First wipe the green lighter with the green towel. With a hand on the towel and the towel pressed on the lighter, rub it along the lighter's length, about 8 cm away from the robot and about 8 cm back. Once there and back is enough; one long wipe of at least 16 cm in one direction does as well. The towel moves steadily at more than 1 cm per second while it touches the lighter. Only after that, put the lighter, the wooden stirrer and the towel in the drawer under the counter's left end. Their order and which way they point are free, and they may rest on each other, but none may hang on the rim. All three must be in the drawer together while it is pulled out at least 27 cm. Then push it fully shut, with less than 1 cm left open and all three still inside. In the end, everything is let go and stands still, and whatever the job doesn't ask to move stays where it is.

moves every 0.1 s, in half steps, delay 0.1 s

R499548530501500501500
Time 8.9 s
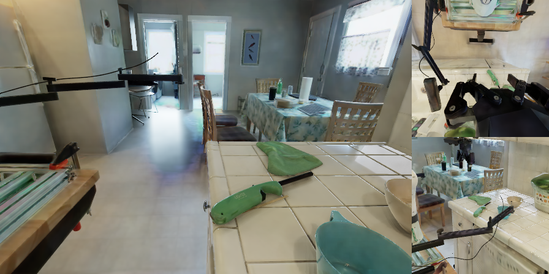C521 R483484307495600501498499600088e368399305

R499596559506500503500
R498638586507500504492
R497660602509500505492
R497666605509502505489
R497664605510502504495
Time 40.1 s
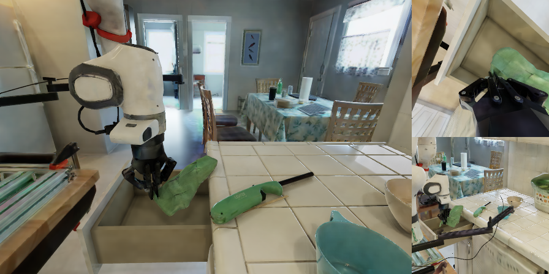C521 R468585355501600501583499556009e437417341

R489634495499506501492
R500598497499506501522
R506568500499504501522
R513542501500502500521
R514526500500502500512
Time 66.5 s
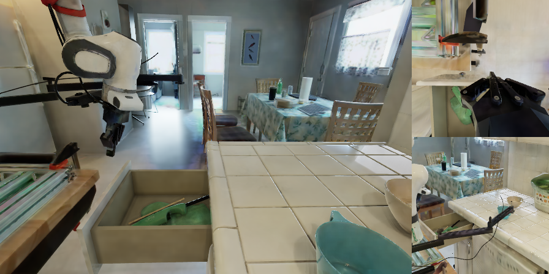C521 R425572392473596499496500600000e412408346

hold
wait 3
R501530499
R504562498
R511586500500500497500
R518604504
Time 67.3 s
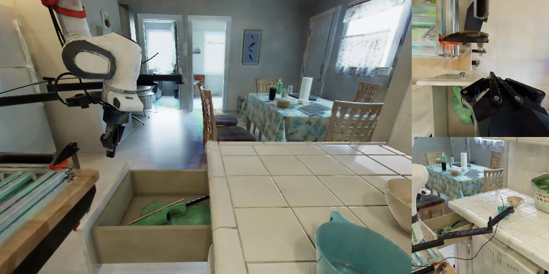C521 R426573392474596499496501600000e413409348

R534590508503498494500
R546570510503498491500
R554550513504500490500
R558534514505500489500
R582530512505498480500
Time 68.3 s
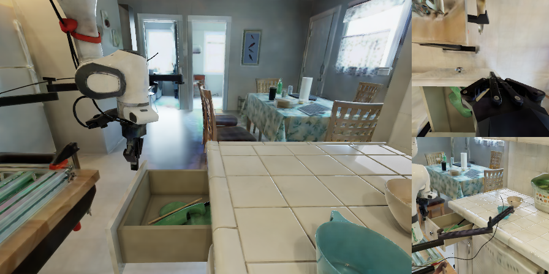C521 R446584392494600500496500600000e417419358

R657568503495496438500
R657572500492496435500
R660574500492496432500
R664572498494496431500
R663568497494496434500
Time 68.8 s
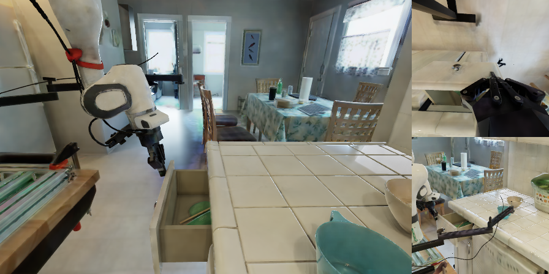C521 R470590393528596499496503600000e410432372

R658564493494496439500
R643556492494498451500
R627546494496498463500
R612538493498498470500
R602530491498498476500
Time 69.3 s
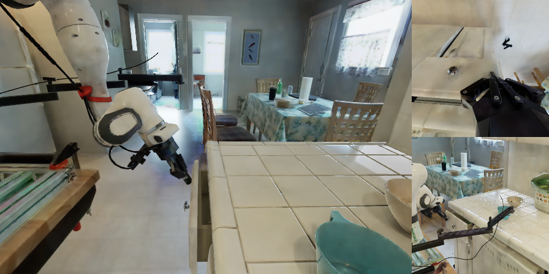C521 R491597394553585497496506600000e403454383

R585524489500498483500
R569524488498500487500
R556522487500500492500
R551522487498498493500
R548520487498498493500
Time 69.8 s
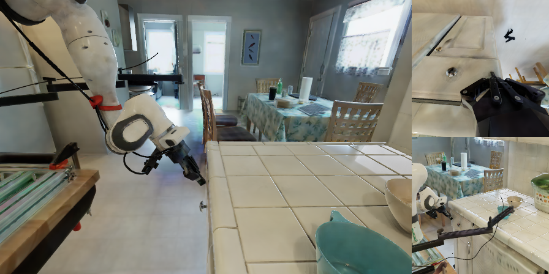C521 R501598394558581497496506600000e406461384

R546520486497498494500
R541520486497496494500
R534520485496496496500
R534520485496496496500
R534520485496496496500
R534520485496496496500
R534520485496496496500
R532520486496496496500
R532520486496496496500
R501508490496496496500
R472494495496496496500
R453476494499496499518
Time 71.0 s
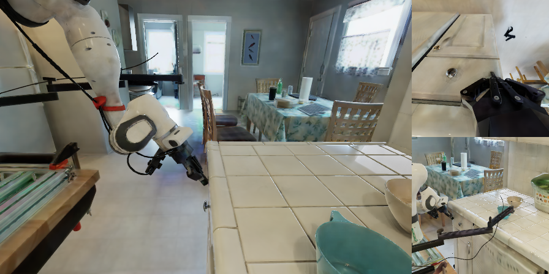C521 R503598395559581498497505600000e406461384

R435462488499498501518
R431446474502500507538
R434434465502500510530
R437428459503502514540
R435426461505500515535
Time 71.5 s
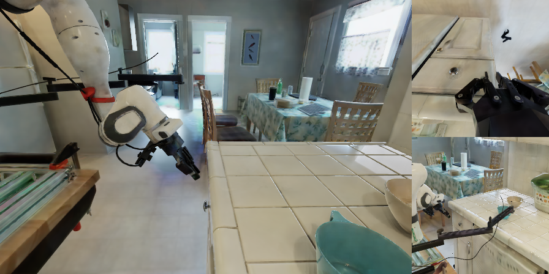C521 R495591397558582500496503600034e401453383

R435432464503498517540
R440438468503496517540
R451452470500494514532
R462466473499494510524
R474482475496494507515
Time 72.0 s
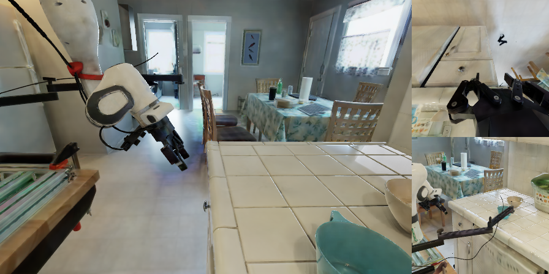C521 R487579394552585502499498600078e401437376

R481494479495494506506
R487502482493494504500
R490506482494494503500
R491506483494494503500
R491506483494494503500
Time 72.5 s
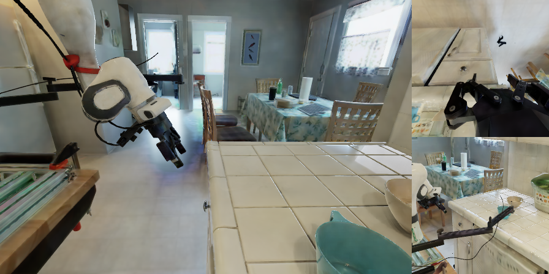C521 R485577393551586503498498600089e401433374

R493504487496494502500
R497502492
R501498496
R504496498
R506496500
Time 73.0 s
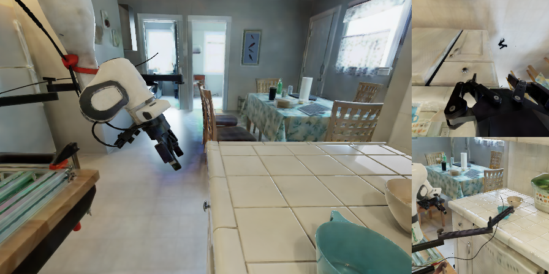C521 R483578391549587502495500600089e402433374

R504496501
hold
hold
hold
hold
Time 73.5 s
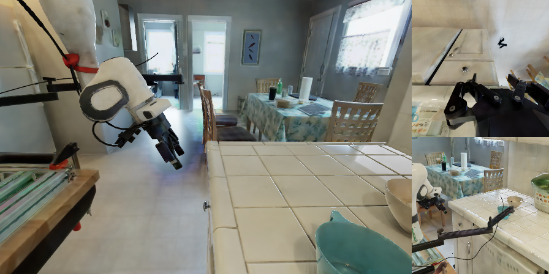C521 R484577391550587503496500600089e403432373

hold
hold
hold
hold
hold
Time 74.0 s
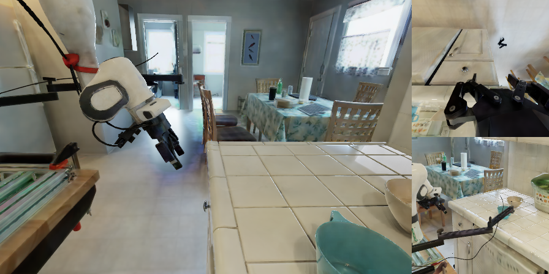C521 R484577391550587503496500600089e403432373

hold
hold
hold
hold
hold
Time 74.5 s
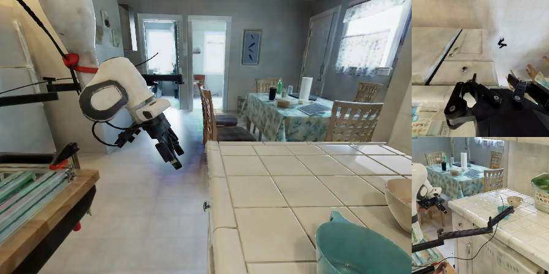C521 R484577392550587503495500600089e403432373

done
